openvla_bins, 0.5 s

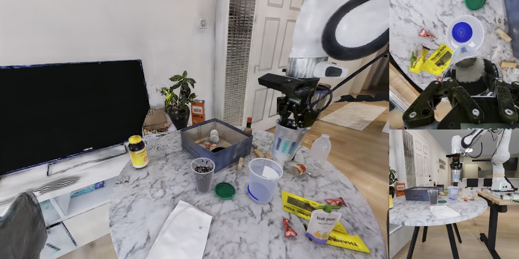R 309 2 519, 5 89 46, -21 -44 88, 53. Camera 529, -3 -89 -45

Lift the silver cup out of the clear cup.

176 125 131 126 61 94 155
